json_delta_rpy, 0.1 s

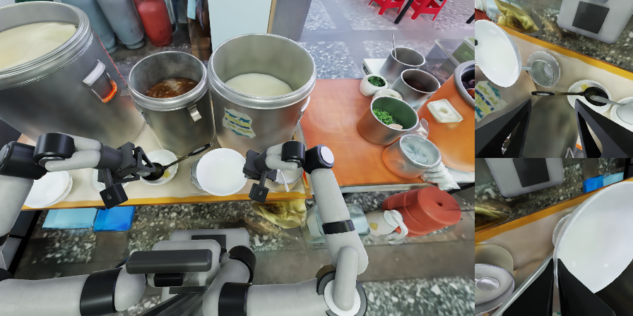R 290 -187 233, 7 41 -91, 20 89 41, 4. L 263 104 322, 11 -40 -91, -25 88 -41, 54. Base. Camera 29 -133 807, 49 -3 -87, -3 -100 2

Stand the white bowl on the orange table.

{"right": {"position": {"x": -1.8, "y": -17.1, "z": -4.2}, "rotation": {"roll": -0.8, "pitch": 0.4, "yaw": -2.2}, "grip": 0.00}, "left": {"position": {"x": -0.4, "y": 3.9, "z": 8.8}, "rotation": {"roll": -0.2, "pitch": -0.6, "yaw": 0.1}}}
